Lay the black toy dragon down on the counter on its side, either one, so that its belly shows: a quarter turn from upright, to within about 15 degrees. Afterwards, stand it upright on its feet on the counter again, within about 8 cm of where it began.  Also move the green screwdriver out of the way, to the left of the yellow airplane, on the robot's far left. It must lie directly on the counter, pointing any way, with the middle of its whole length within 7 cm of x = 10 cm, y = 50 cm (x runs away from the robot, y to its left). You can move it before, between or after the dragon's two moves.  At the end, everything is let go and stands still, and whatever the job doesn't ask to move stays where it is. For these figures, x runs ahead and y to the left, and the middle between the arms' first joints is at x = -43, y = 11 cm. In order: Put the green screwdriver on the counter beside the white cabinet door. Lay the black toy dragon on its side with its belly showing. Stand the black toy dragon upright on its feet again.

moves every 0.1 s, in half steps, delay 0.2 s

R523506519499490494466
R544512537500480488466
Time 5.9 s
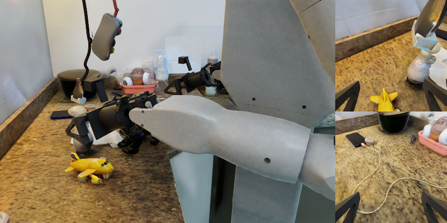C520 R502576522419539543547502588089e640559443 L441571418418536545549501587090e582560344

R565518557503476482479
R554516545503480485500
R551518537501478486500
R541516527500480488500
R554522538500478484500
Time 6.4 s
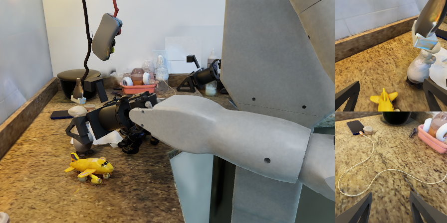C520 R513578532416547528531500595055e650556458 L441571418418536545549501587090e582560344

R546516536499482487500
R565520553501474481500
R582526566500464477500
R602536577498456473500e567414637
R613534596502454471500e561404647
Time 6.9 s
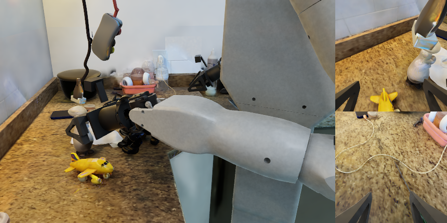C520 R525582541419557511513500599055e660548475 L441571418418536545549501587090e582560344

R617534599501452469500e551402644
R601528583500458472500e535418616
R583524568500466477500e521434592
R549514545504482486500e510460554
R513506515502494496500
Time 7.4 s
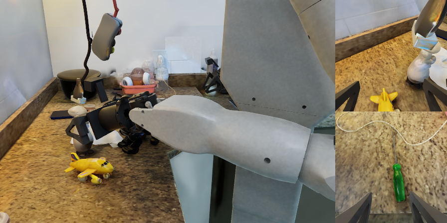C520 R546588557430570488484501599055e668535495 L441571418418536545549501587090e582560344

R497504488
R500506488
R500504496
R500502496
hold
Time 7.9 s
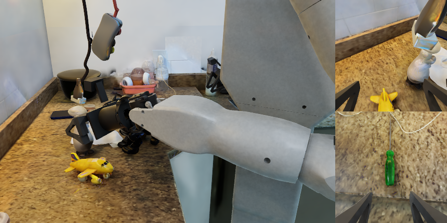C520 R547588560431572488482500598055e669531501 L441571418418536545549501587090e582560344

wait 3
R475528493
R452554488
R441560490499502498500
R445542504
R458528511
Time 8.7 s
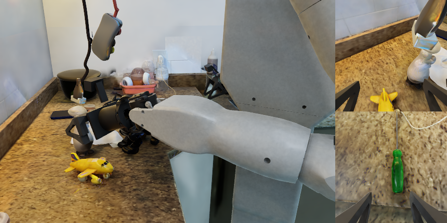C520 R541598555432572485481502598055e665534502 L441571418418536545549501587090e582560344

R471524505
R484512505
R494504506
R499500505
R499498505
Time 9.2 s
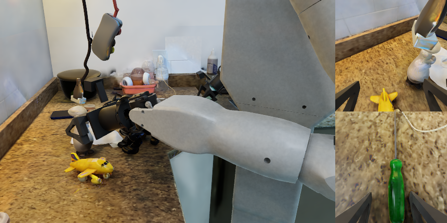C520 R535603556432572487482501598055e659539503 L441571418418536545549501587090e582560344

R499498505
R499500505
R500500504
hold
hold
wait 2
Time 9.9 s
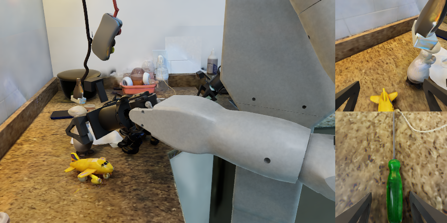C520 R535603556432572487482501598055e659539503 L441571418418536545549501587090e582560344

R500500500500500500460 L500500500500500500466
R500500500500500500460 L500500500500500500466
R500500500500500500460 L500500500500500500479
R500500500500500500478
R500500500500500500479
R500500500500500500479
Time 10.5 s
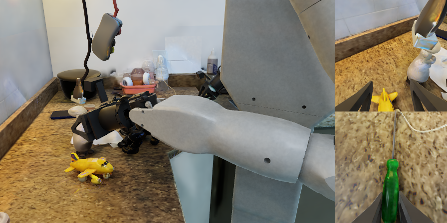C520 R535603556432572487482501598023e659539503 L441571418418536545549501587054e583559343

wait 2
R499482498 L530486485495510512500
R500462496 L560474468490518522500
R491430477501494502490 L593466453482530533500
R487412454499490503490 L609468453478536538500
R480394429498486501490 L608460468476540546500e542398356
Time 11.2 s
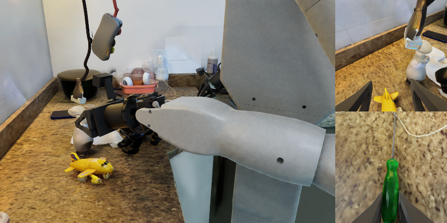C520 R534596556432572488483500599023e661538504 L449565414419528551556512582054e587553332

R476386422499484503490 L613456479474544552500e531396365
R468390405498480504490 L610456499475548553500e515406381
R464398398498478504490 L603462510474548552500e499418399
R460408391498476504490 L585472523476542546500
R457412389499476503490 L568474530480536541500
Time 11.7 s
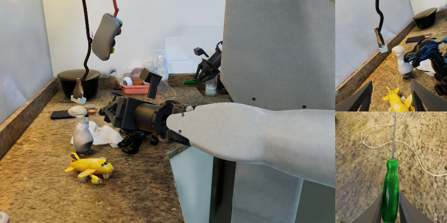C520 R528571537432570478470501595023e664533506 L472556411432508573566550556054e592536307

R455418385499476503490 L560468540483536542500
R452414385500474507490 L562468543483538542500
R456424380500474507490 L556472546481538543500
R459434376499474505490 L552472551481538543500
R460444371499472505490e442504556 L548472560484538544500
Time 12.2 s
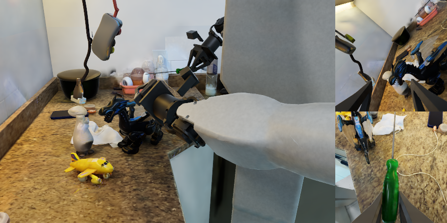C520 R518553508437568463451502587023e658533514 L487549420457502590554581524054e584530295

R458448372500472507490e432508555 L541468567485538546500
R465460375502474508490 L533470578482536545500
R465468368502474508490 L528470585483536547500
R471474385500478507490e423528523 L523470600485536546500e371570537
R473476409500482507490e433522520 L518476596486532540500e379570547
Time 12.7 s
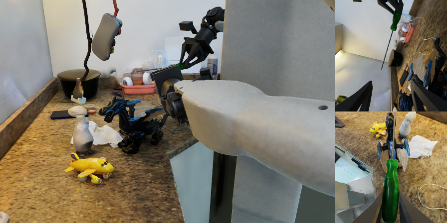C520 R511546478445566450434502575023e645536523 L497544437485506599525597498054e567536294

R482482453500490504490e457508518 L513480587486528536500e391564551
R490484487 L511486591490524531500e408568569
R496494505 L507490597493518525500e422572584
L502496587496512516500e446562579
R503500498e500486516 L497498571499506510500e466552570
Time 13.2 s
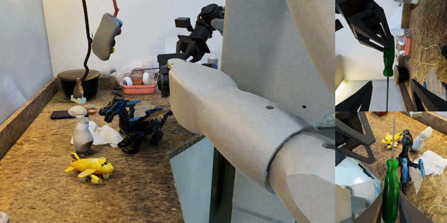C520 R507542467446565446429500570023e636539526 L501541453500513599504599487054e551547302

R502498496e500486516 L494492542
L495494515
R498496501
hold
hold
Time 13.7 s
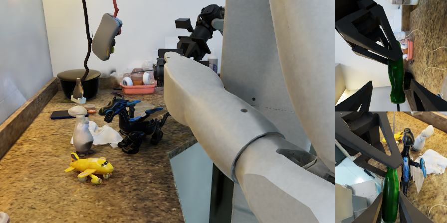C520 R508543467447565445429501570022e636538527 L501540463502512599499599488054e545554312

hold
hold
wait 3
L500506500500500500460
L502512499500500500460
L502510499500500500460
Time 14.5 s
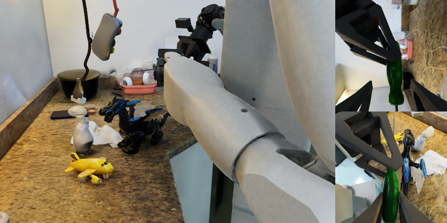C520 R508543466447565445428501570022e636538527 L501540463502513599499599487041e545554312

L503504501500500500480
L503502501500500500480
L503500501500500500480
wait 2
R501500502500500500540 L501502497
R500500500500500500540 L499500494501498497490
R500500500500500500540 L485502465503492489490
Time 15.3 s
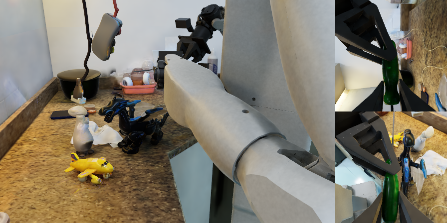C520 R508543466447564445428501570027e636537527 L501542462502513599499599487021e547553310

R500500500500500500525e499484519 L471500438503484482490
R500500500500500500510e499480522 L460506419502478476490
R500500504 L475508433503482477490
L467510415506476471490
L448516398509468463490
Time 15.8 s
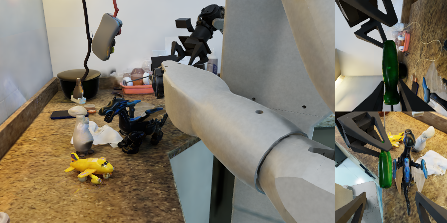C520 R508543467447565445428500570071e636535530 L494544449491512599514598490021e554546302

Re499480522 L431520380510458453490e579430445
Re498476524 L434536381509454447490e585436460
R500500504 L432542387509452444490e590448480
R499500505 L432544394510450446490e591466501
L439544410509454451490
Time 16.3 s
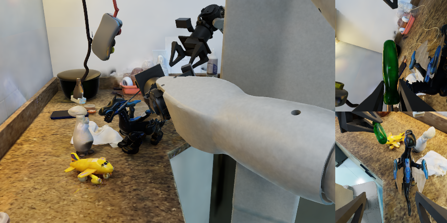C520 R508542467447565445428500570071e636533532 L481547427467511594547588506021e568536294

Re499478522 L443540429509460456490
Re497474527 L432536433510460457490
L418536438509458460490e535538556
R499498505 L416542447508460458490e525554571
R481510490 L403542456511458459490
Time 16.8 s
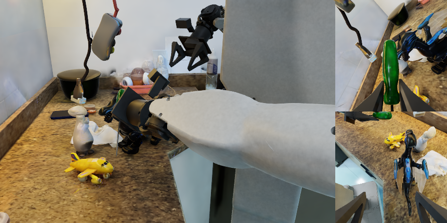C520 R508542467447565445428500570071e634531535 L465559407443525578571562532021e580536299

R460520482497500502500e458518503 L396540463511458459490
R431526477497502506500e436538493 L385544472511458459490
R417528481495504507500 L386540482510462464490
R442512487497504506500 L417526492508474477490e449558568
R443514477496502505500 L420526498509476479490e447554568
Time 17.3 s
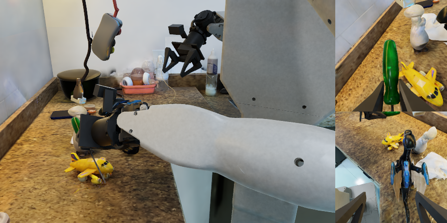C520 R498549463446563445428500570071e627535534 L443573398432545558573533561021e576550315

R466510485e465508504 L432520498508480482490
R446520483497502502500e448516498 L411538498509472472490
R430520475494502506500 L384548495510464464490
R413532474497504506500 L358558498513458458490e377562626
R417530460494502506500 L362576505511462463490e377552624
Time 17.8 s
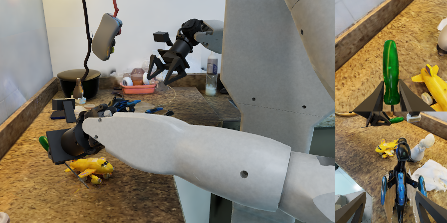C520 R486554459444561444429500571071e615543529 L427582397433557547565515575021e563561330

R423526459493502504500 L369590513512466468490e382540616
R439516475496502505500 L398588519509476476490e407528591
R456510484e460504498 L425578522507486484490e432516567
R480504489e476494511 L455550519503494494490e460508539
R492500502 L477526513
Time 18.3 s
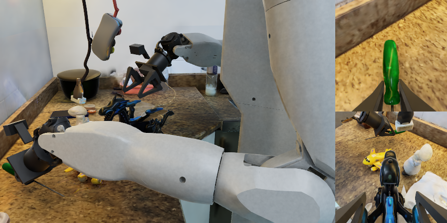C520 R470560450441556442430500571071e602551522 L405600398436568537550500587021e547568347

R496498509 L491512508
R500502504 L495504503
R502502503 L497498502
R502502503 L497498502
L497498502
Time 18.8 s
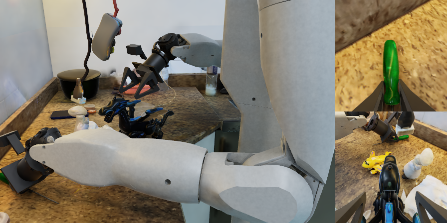C520 R469560450441556442430500571071e599551523 L403604399437568537550500587021e542569351

hold
hold
hold
hold
L500498500501500502540
L498498501501500502540
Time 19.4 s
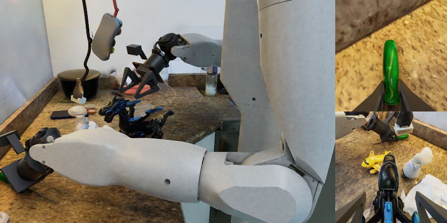C520 R469560450441556442430500572071e599550523 L403604400436568537550500587021e542569351

L500500500500500500535
L502502499500500500514
hold
hold
hold
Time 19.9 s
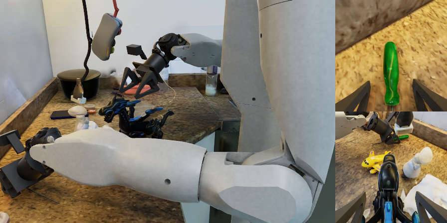C520 R469560450441556442430500572071e599551522 L402603400436567537550500587060e542569351

hold
R482518480
R466534462
R462538457497500499500 L507466496
R465524455 L514434492
R473516469 L531402482506500510500
R476514479 L547394469511500519500
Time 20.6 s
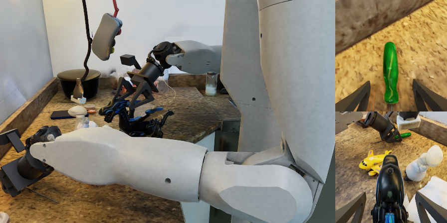C520 R464567443442556441430502571071e595553519 L404598400436567537550500587060e545569350

R486508487 L552426463509500516500
R493502492e490496506 L549460477508500509500
R496498498e494494510 L527486491
R497496502 L513496502
R497498506 L501496502
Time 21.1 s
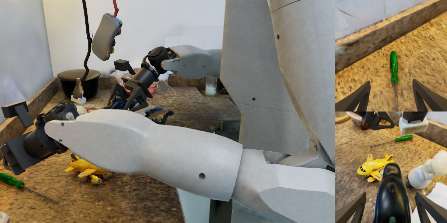C520 R461569439441555441430502571071e591555516 L413582393429557540549500587060e554567346

L498496501
hold
hold
hold
R500502500500500500460
R500502500500502500460
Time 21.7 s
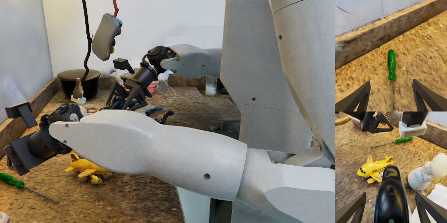C520 R461568440441555442430501572071e591555517 L413582394429557541549499587060e556567346

R500500500500502500460
R502500499500500500462
R500500500500500500462
R500500500500500500462
R504486500501500502490
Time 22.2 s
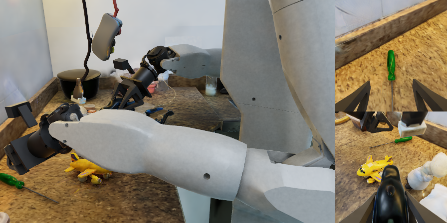C520 R460568441441555442430501572040e591554517 L413582394429557541549499587060e556567346

R507474500504500502490
R526460506513498515490
R543448507521496525490
R560448516530494536490
R570458522536492542490
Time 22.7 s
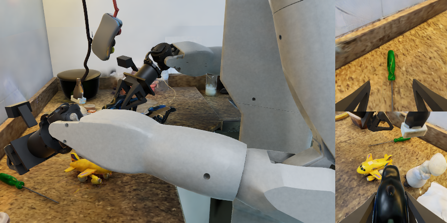C520 R465564442436556447431489571040e595552521 L413582394429557541549499587060e556567346

R571476526537492544490
R568494530537492541490
R562510531538494543490
R558516533538494543490
R560530532538492543490
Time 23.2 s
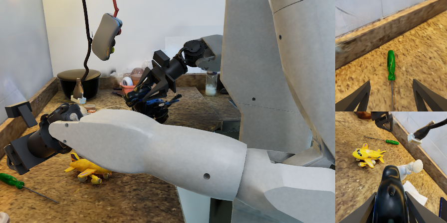C520 R480561448420545460440443556040e612541532 L413582394429557541549499587060e556567346

R564540530538492543490
R572552528538494543490
R577562525538494543490
R581572520537492541490
R581578520537494541490
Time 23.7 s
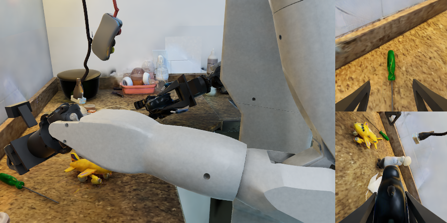C520 R496571455409524467467409527040e628531537 L413582394429557541549499587060e556567346

R564576519532496535490
R545570518525496527490
R520552514514498517490
R504532507507500512490e506520478
R495518499502500508490e504520479
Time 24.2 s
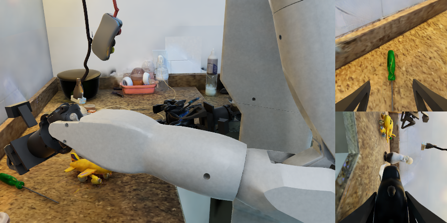C520 R512591460406510467489401501040e636529536 L413582394429557541549499587060e556567346

R499518494
R504514491
R501506495
R501502495
R501500495
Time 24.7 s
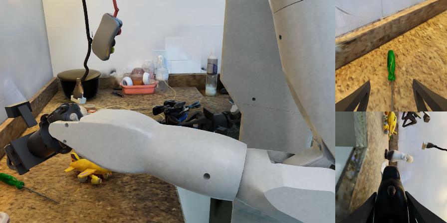C520 R510593461406506467494400500040e636532533 L413582394429557541549499587060e556567346

R501500495
R501500495
R501500495
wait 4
R500500500500500500528
R500500500500500500528
R500502500500500500525
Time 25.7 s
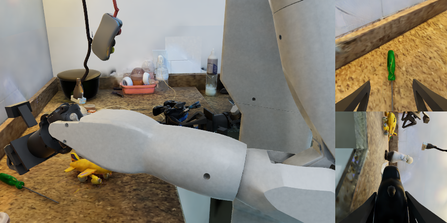C520 R511593460406506467494400500041e636532533 L413582394429557541549499587060e556567346

R499504503501500497507
R499510503
R499510503
R499508503
R532508516
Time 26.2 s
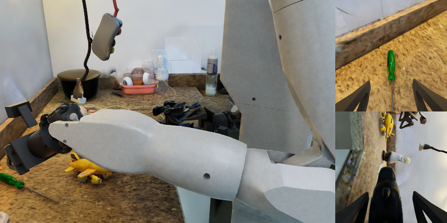C520 R511592459406504467496400500064e637531533 L413582394429557541549499587060e556567346

R566508527
R580510530
R574510532
R537502520
R511498512
R498496504
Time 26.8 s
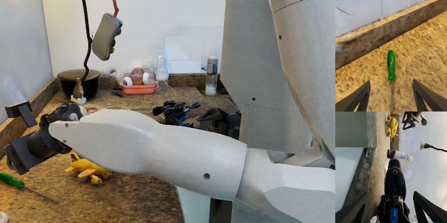C520 R525595464406507466492400500065e642525536 L413582394429557541549499587060e556567346

R496494505
R496494505
R496496505
R498496504
R498498504
R498498504
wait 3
